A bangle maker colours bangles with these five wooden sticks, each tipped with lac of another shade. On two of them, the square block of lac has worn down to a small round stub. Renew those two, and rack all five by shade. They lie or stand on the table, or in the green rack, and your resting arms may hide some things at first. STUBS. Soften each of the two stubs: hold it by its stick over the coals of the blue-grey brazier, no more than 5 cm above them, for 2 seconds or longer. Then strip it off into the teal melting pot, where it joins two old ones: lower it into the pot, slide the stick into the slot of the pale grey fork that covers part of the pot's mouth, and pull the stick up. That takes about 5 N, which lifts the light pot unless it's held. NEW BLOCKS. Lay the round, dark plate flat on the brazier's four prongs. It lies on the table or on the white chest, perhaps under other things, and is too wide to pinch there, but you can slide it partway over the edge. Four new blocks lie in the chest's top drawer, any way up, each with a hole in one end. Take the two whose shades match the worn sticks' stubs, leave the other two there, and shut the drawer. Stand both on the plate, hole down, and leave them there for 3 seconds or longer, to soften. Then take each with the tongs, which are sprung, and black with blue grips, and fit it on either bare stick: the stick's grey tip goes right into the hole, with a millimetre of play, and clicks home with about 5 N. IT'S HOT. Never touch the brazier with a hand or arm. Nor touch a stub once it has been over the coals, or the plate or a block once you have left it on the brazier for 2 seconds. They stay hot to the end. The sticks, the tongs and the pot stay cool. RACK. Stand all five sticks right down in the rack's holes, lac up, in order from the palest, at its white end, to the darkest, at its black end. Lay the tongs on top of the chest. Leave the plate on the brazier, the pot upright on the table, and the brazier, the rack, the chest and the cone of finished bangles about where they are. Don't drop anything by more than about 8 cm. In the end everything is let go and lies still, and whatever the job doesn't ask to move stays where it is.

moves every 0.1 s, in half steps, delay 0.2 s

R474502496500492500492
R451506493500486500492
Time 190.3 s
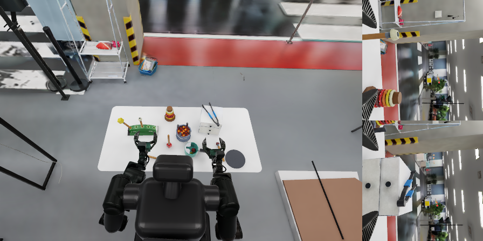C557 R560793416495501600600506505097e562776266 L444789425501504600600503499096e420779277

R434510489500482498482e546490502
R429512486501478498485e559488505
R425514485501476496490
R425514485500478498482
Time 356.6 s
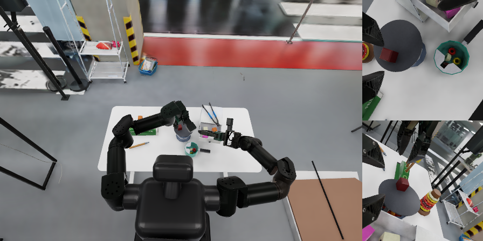C557 R536779414422541548561568541047e620721313 L502778423501599517419510442045e429718367

R519502520493512471500 L493488497482474484500
R518502514493510471505 L499488494479474482500
R520504516495510468505 L498490492479474482500
R518502516495510468500 L499490494479472482505e487494499
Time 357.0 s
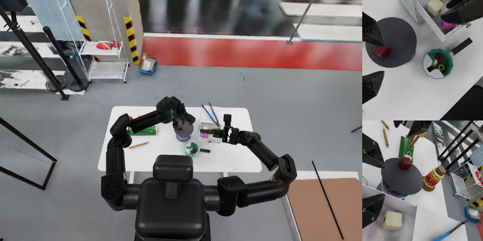C557 R541782418439561550579554530048e619719315 L502776420512599502433510426045e427717366

R520504514495512470500 L501490494478472483505e487490499
R522506513495512470500 L496488499480474486500
R521510512493510469500e479516536 L497488497480474484500
R517510512493510471500e476518538 L499488496479472482500
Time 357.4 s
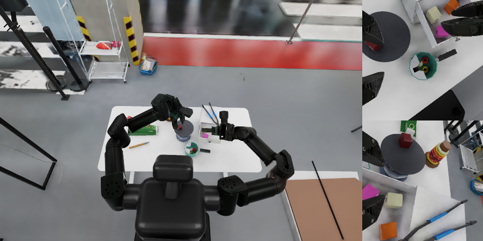C557 R547785420461576552592534519052e617720321 L503773418526596490450504414049e424717366

R513510513496510474500 L501490496479472482500
R510512510497506480500 L501490496478474483500
R506508507497504486500 L501490496478474483500e485502497
R505504505498504492500 L501490498478472483500e485502495
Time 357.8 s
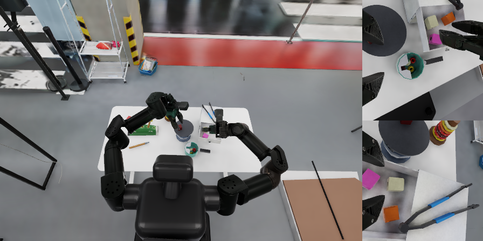C557 R551788422481585550598515511052e613722327 L503770416540590482467495406049e422719365

L496488501478474485500
L500490500478474485500
L502492500478474485500
L503490497478474483500
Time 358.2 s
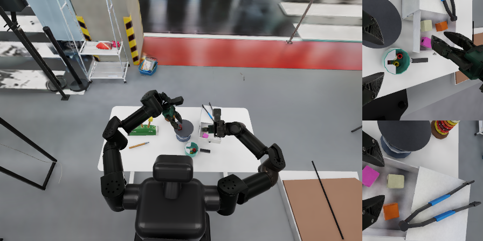C557 R552789423486586549599510509052e612723330 L504768415555580476484482403049e419720364

L502492500476474483500
L504492499476476483500
L506494501476476483500
L508496498476476485500
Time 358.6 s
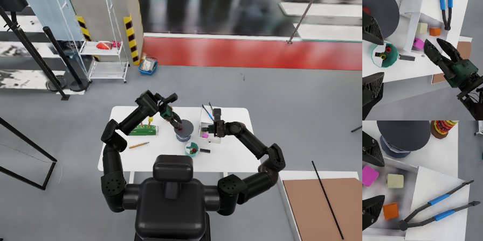C557 R552789423487586549599510509052e612723330 L505765414568569475499466406049e418725363

L510500498476478487500
L510500498483484490500
L510502498488488491500
L506502499493494496500
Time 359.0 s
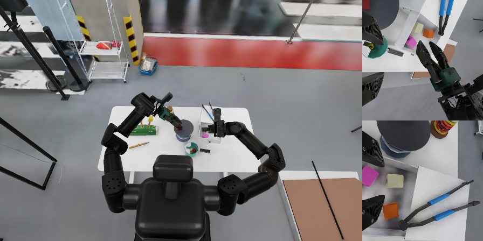C557 R552789423487586549599510509052e612723330 L506764414578557476509451413049e417729362

L503504497
hold
hold
hold
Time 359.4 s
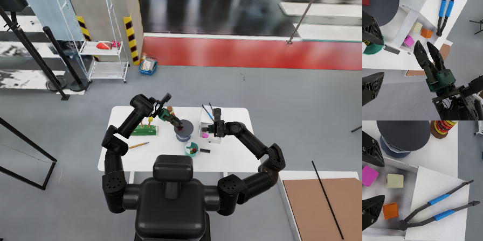C557 R552789423487586549599510509052e612723330 L507764413581554477511447416049e417732361

R499510506500500500492
R498522511500500500492
R495532515500500500493
R493536514
R494526508
R497520505
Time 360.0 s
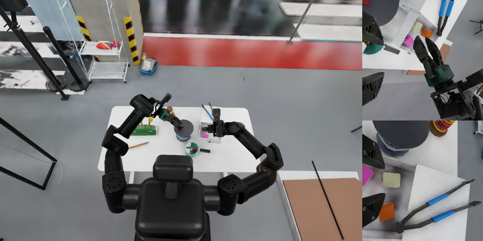C557 R552793426487586550599510509045e610725331 L507764413581554477511447416049e418732361

R498520509
R496522509
R496520507
R497516505
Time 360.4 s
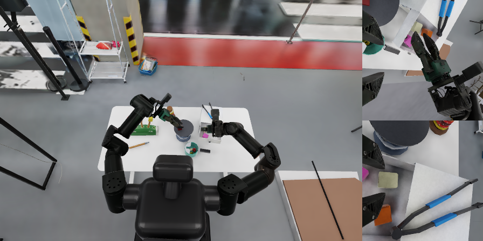C557 R551797428487586550599510509044e609726333 L507764413581554477511447416049e418732361

R499514504
R497514505
R497516505
R497512503
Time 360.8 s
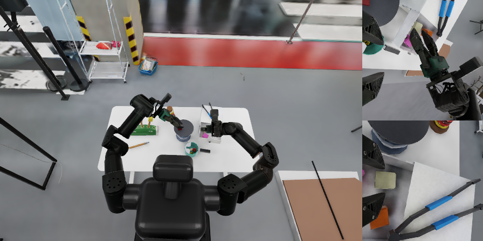C557 R551799430487586550599510509044e607727334 L507764413581554477511447416049e418732361

R500508498498500500460
R500504498498500500460
R500502498500498500467
R500502498500498500470
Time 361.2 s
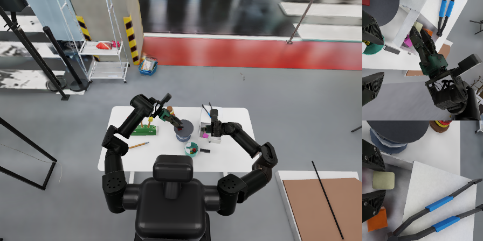C557 R550801430487586550599510509032e606728335 L507764413581554477511447416049e418732361

R499502496500500500470
R500502498500500500470
hold
hold
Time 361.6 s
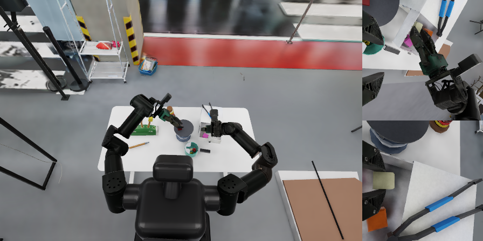C557 R550801430487586550599510509031e607728335 L507764413581554477511447416049e418732361

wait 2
R501490496
R502480491
R503466493
R503458497
R502448501
